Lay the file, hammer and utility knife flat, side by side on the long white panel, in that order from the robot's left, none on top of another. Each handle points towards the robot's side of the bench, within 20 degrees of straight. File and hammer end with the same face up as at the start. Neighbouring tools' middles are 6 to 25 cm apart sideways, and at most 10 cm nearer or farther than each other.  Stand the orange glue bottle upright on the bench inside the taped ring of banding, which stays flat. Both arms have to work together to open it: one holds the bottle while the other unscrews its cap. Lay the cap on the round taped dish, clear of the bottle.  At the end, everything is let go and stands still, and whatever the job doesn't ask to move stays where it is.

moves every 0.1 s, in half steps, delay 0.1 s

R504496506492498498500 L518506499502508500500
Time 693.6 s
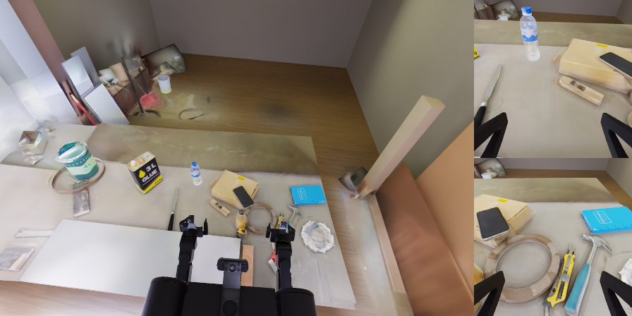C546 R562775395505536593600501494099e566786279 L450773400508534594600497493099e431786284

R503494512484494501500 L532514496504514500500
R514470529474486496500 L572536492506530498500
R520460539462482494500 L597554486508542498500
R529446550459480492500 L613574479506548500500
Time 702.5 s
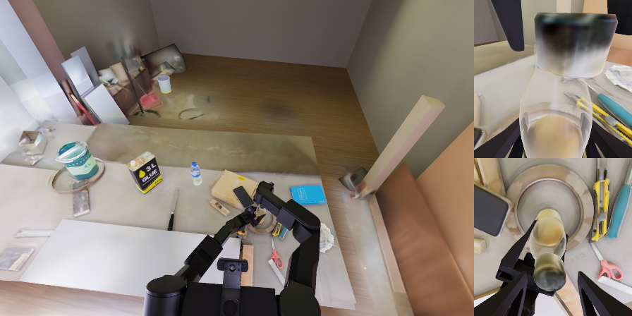C546 R541773420500600500586500449039e582712365 L544793425583514555555501416055e452767345

R498500502500500500461
R500500502500502500471
R500500502500502500471
R500500502500502500471
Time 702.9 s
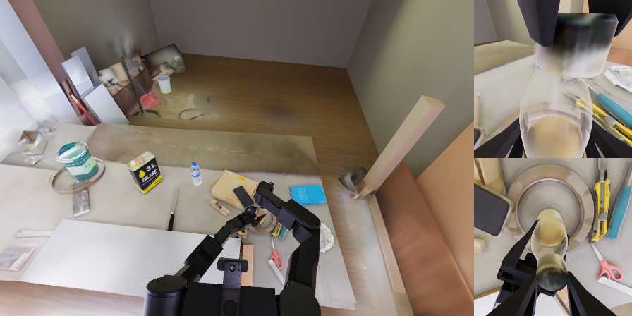C546 R541773420500600500586500450030e582711365 L544793425583514554555501416055e452767345

Re500490502
R500500502500490500490e504482502
R502500502500476500490
R502498500500450500490
R502498498502430500490
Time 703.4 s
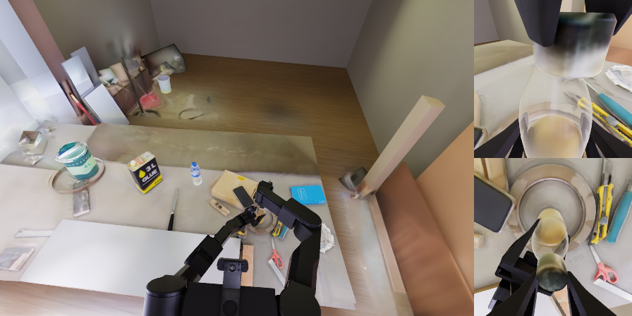C546 R541773421499600499594500467030e583708365 L543793425582514555556501417055e452767345

R502498496502422498490e528460492
R502498496502418498490e522456495
R504496498502416496490
R502498496502418498490
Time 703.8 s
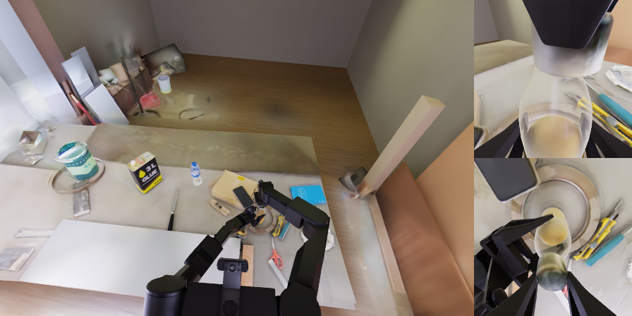C546 R541772420500600499596500528030e588702363 L544793425583514554555500416055e452767345

R502500500502420498490
R500496500500420500490
R498496500500420500490
R498500500500418498490e477474511
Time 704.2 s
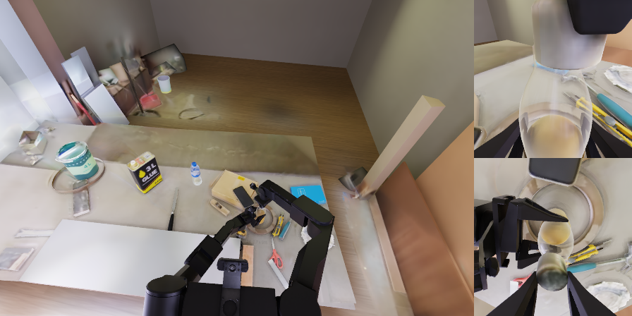C546 R542771420498600500556501583030e588697363 L544793425583514554555500416055e452767345

R496506500500428498490e469476514
R494506500500436494490
R496506500500458496490
R504508504500478496490
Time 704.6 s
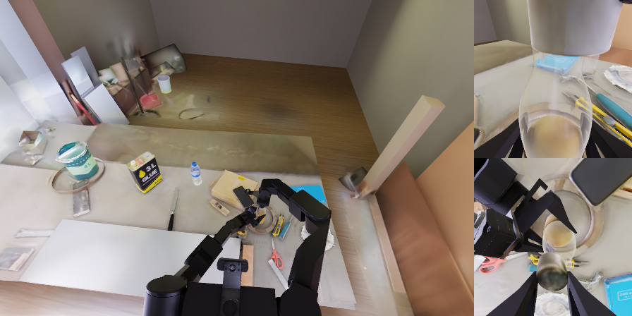C546 R540770420499600500520500598030e585693365 L544793424583514554554500416055e452767345

R506498502500490498490
R502488502
R498480498
R496474500
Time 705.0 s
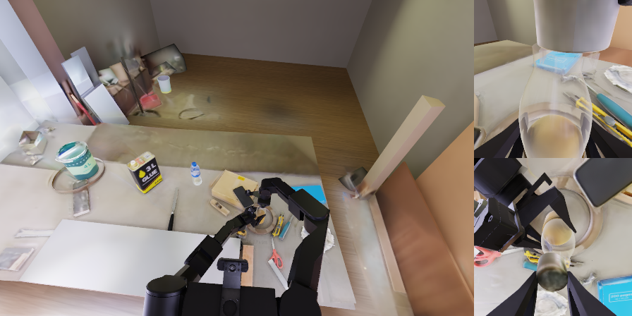C546 R541768421500600500516500599030e584693365 L544793425583514554555500416055e452767345

R498484498
R496496496
R496502492
R496502492
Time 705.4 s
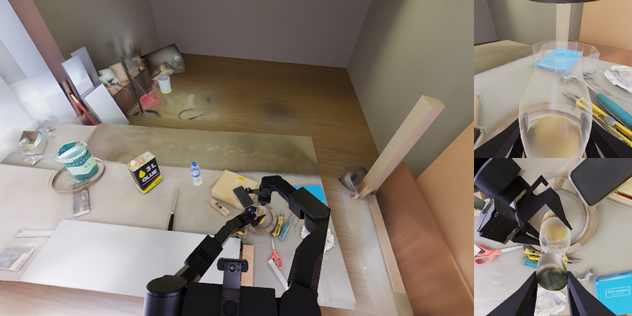C546 R541766421500600501516499599030e584691365 L544793425583514554555500416055e452767345

R494502492
R494502494
R496502496
R498502496
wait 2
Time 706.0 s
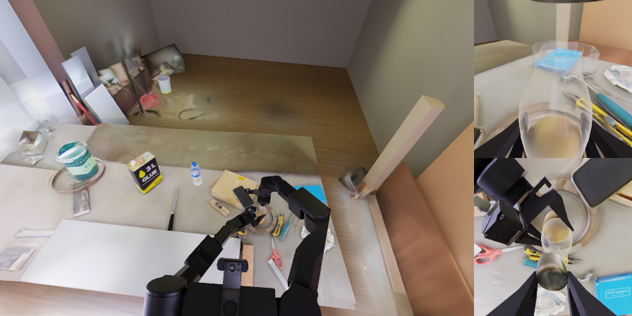C546 R541766421500600500515500599030e584691365 L544793425583514554555500416055e452767345

hold
hold
R518500497 L500500500500500500533
R534498492 L500500500500500500533
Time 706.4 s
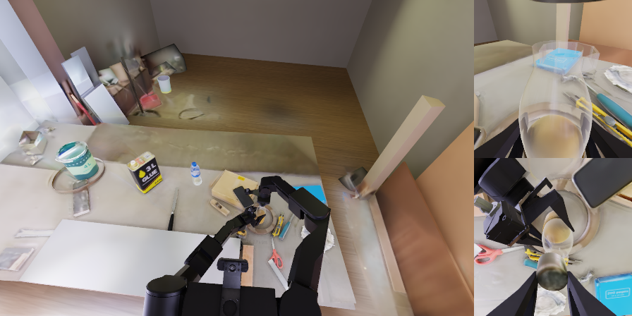C546 R541766420500600500515500599030e586691364 L544793425583514554555501416064e452767345

R579498479 L500500500500500500523
R612500471
R634510468 L487494491
R632520468 L473486482
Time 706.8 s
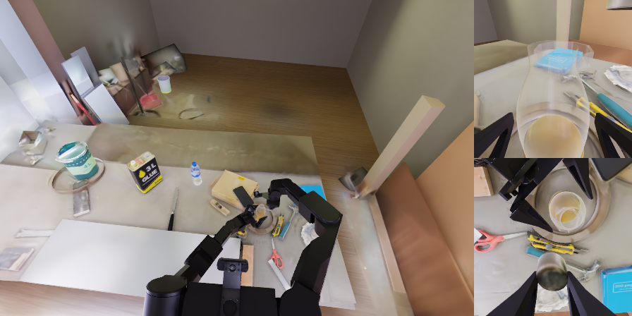C546 R560767415499600499515501599030e597691358 L544794424583516554555501416086e449768343

R622534465 L440464464e425528458
R622544463 L407446456e400532444
R624554460 L405436450508500502500
R628550464 L425430448506502496500
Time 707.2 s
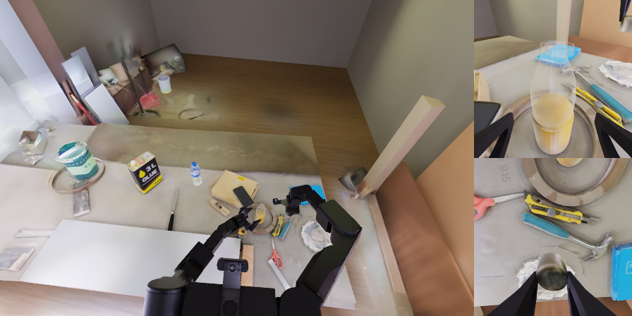C546 R586776406500600500512500599030e612695347 L528788414582518554555499417086e437773334

R632546468500506498490e549538449 L454434465508502494500
R634544468500508498490e543538451 L463450486508498498500
R628550468500510502490 L480474495
R630552466500508500490 L488488499
